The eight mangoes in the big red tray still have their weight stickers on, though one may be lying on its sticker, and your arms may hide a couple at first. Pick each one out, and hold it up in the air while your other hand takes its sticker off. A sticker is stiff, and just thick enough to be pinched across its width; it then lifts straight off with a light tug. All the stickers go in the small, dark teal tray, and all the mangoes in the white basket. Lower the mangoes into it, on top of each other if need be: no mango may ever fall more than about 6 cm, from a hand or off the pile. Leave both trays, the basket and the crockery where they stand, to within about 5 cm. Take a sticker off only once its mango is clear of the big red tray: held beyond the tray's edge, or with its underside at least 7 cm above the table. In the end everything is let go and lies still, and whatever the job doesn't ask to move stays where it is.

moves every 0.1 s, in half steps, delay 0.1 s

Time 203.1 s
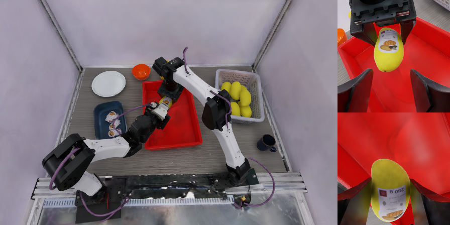C558 R505702390505596527588509453053 L498692370546516587583527451058

R500476498 L509468515510498492500
R502482499 L506480510507498496500
R502490499 L501490504
R502496500
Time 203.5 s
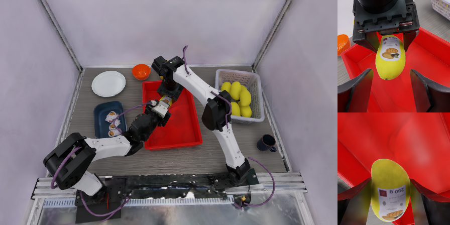C558 R505699390505595529588510453053 L499688372546510588584526453058

hold
hold
R500504502
R500504502
R500504502
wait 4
R498504500
R498504500
R498504500
R498504500
hold
hold
L511502515498500500500
L518504533496498499500
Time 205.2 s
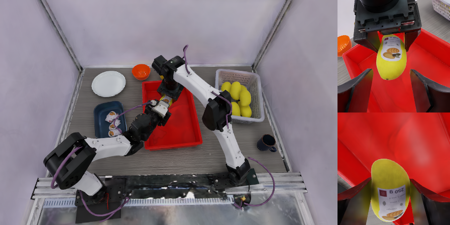C558 R505699390505595530588510453053 L499688372545510589585527454058

L526506546
L523514549494496500500
L516522537494498500500
L513520530494498500500
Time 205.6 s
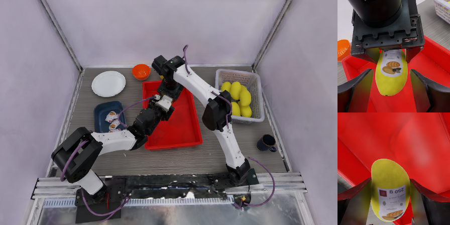C558 R505699390505595530588511453053 L503687379544510589585527455058

L508516516
R500504498 L504512507
L501510502
L500510500
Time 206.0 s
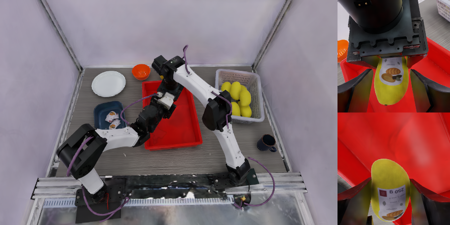C558 R505699390505595530588510453053 L504688381543511590586527456058

L502510500
L502510500
L501508502
L500508502
L500506500
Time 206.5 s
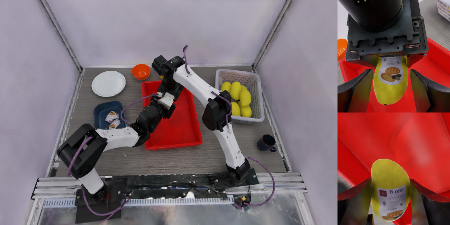C558 R505699390505595530588510453053 L503689382543512590586526456058

hold
hold
hold
L502500499500502500460
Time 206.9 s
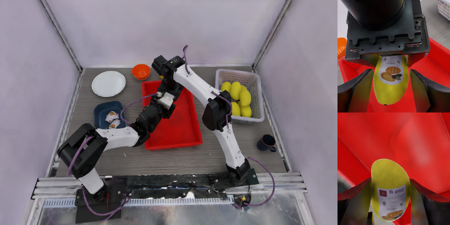C558 R505699390505595530588510453053 L503689382543512589586525455058

L502500500500502500460
L502500500500502500460
L500504498500500502460
L500504500500500502460
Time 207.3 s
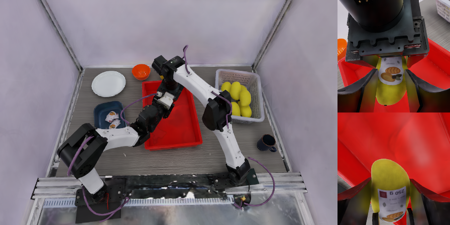C558 R505699390505595530588510453053 L504688382543512589586525455041

L500504500500500500460
L500492498
L502482499
L501470494
L499460487
L490452467
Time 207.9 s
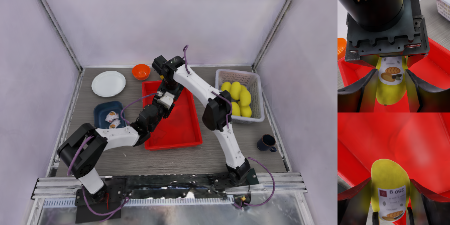C558 R505699390505595530588510453053 L504689382543513589586525455041

L478444447
R529498507501498496490 L446446435499500498490
R557498512501496496490 L417466428492500498490
R606494520500490494490 L373502446481498501490
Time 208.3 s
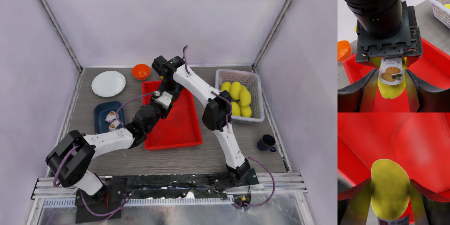C558 R506701389505596527589508454053 L499681374545513588585525453041

R646478535505488497490 L350522466473500501490
R666458546508484502490 L331538484466500504490
R669452549511480505490 L338556480460506504490
R660458546512474503490 L354570472455514505490
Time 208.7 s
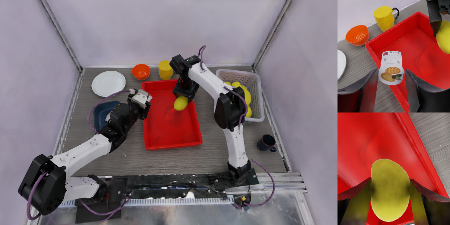C558 R532700393508597523589503455053 L472679374539520590588519457041

R655472541508470500490 L364580466453520505490
R654480536506468500490 L375592463454522503490
R658482537506468500490 L386594463456524501490
R660480536506468500490 L415586468465526499490
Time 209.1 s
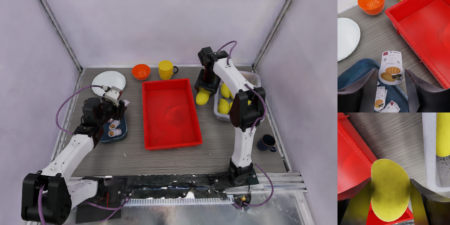C558 R554699397507597524593503462053 L448688373538537585589511456041

R662476536507468498490 L438584476471526501490
R658484535507468498490 L464580481481524501490
R653492538509466496490 L472580487487522501490
R599536533507468498490 L480584491491518502490
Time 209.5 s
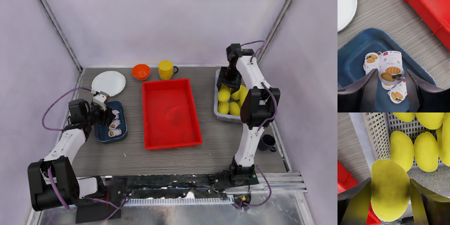C558 R581697401506597524595502470053 L435703370542551575587501451041

R547584526503472497490 L482596491493514502490
R505606522502478499490 L489578493497512503490
R486608521502482500490 L496558493501510502490
R491580529508490502490 L500524500507510504490
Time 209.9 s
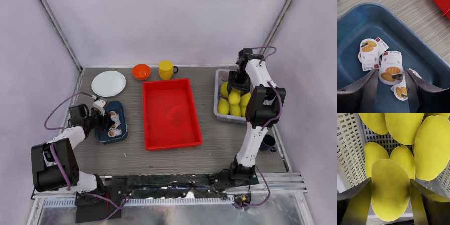C558 R591709400505598521598499481053 L431718369545557568585495448041

R498556534512494501490 L502506500510508502490
R499534531512496501490 L505502497508508502490
R498522524510496500490 L506504493506506501490
R498516518506498501490 L506506491504506501490
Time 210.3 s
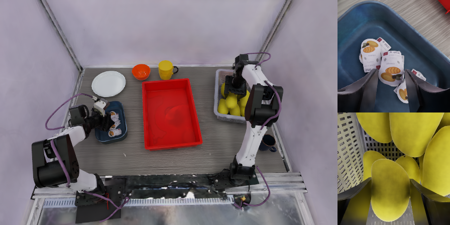C558 R591714403505597525598500482053 L431718370546556569584498446041

R499514514 L506508491504506501490
R497514512 L504506491
R497514512 L503502495
R498512510
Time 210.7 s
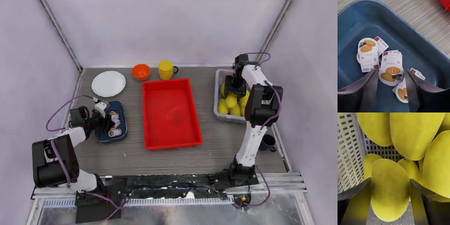C558 R591715403505597525598500483053 L431719369547555569583498445041

R499510506
R498504501
hold
hold
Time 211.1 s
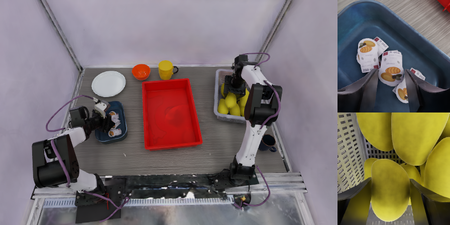C558 R591716405504596526599501483053 L431719369547555569583499444041

hold
R500500498500500500514 L500500500500498500518
R500500498500500500512 L500500500500498500518
R500500500500500500511 L500500500500498500517
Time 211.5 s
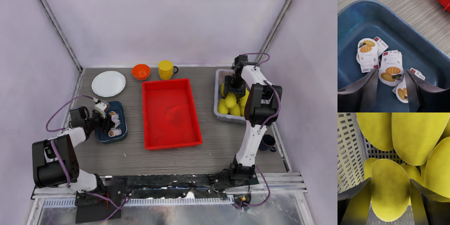C558 R591716404504597526599501483064 L431719369547555569583499444056

hold
hold
hold
hold
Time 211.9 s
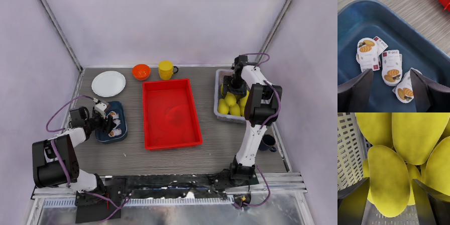C558 R591716404504597526599501483064 L431719369547555569583499444058

R500476500 L500478502
R500456500 L500458500
R502410500502500499500 L502430500500500500500
R502368500 L503410505500502498500
R518346492522500495523 L524408512504510493500
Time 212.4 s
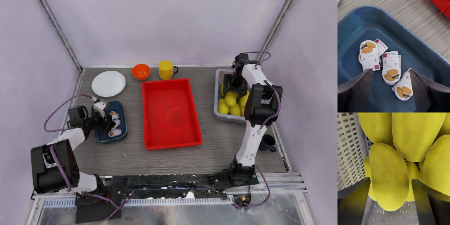C558 R591709406504596527599501483064 L431711369547553571583501444058

R533344475537500493523 L547418510505520487500
R541370459541500492518 L573442506507528481500
R548380467548500491500 L585452507512534478500
R544406490543502492500 L572458510513530481500
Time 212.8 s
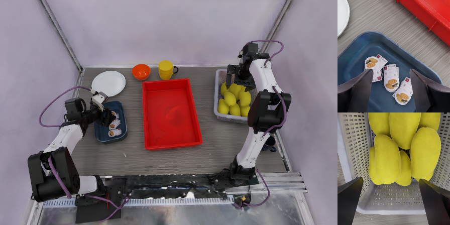C558 R594690402506590543599501484087 L438702371556547568578500437058

R532440504534500494500 L554460516515524483500
R518468511521498497500 L532470514511516488500
R512482511513498497500 L519478513506510491500
R508480508511500499500 L512488509503506495500
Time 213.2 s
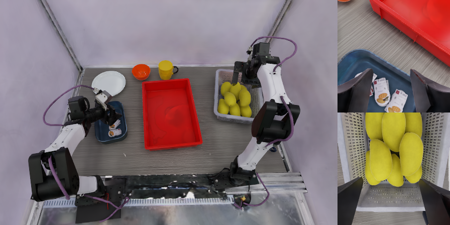C558 R597685401508585552599501484087 L444698372563540566572500431058

R509478506511502499500 L508492508501504496500
R509478504511502499500 L508494508
R509478504509502498500 L506494508
R508480502508502500500 L506496508
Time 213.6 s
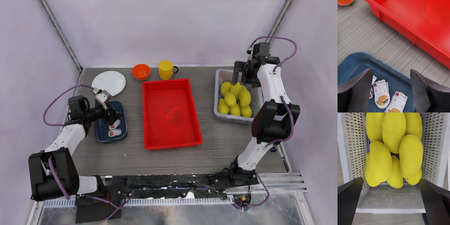C558 R598685402508584553599501485087 L445697372564539566572499430058

R506482501506502500500 L504494507
R502486500 L501494504
R500492500 L501494502
hold
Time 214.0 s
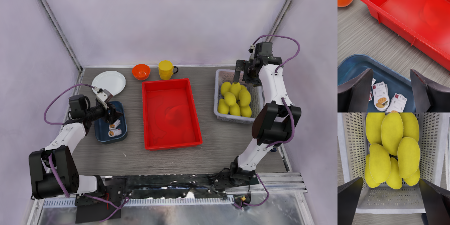C558 R599682402509583556599501484087 L445697373566538565571499429058

hold
hold
hold
hold
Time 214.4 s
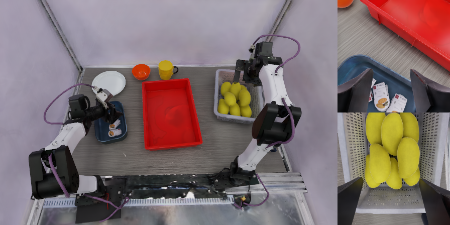C558 R599682402509583556599501484087 L445696373566538565571499429058

hold
hold
hold
hold
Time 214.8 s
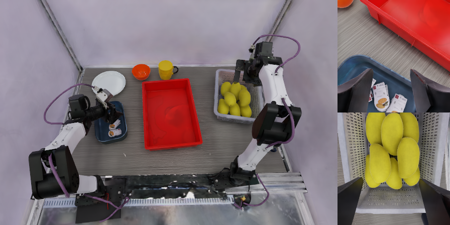C558 R599682402509583556599501484087 L445696373566538565571499429058

hold
hold
hold
hold
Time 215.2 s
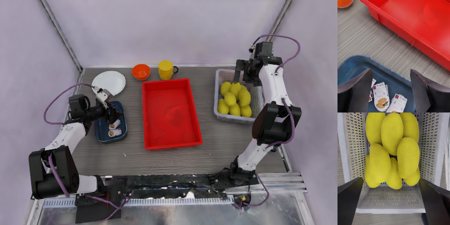C558 R599682402509583556599501484087 L445696373566538565571499429058

done
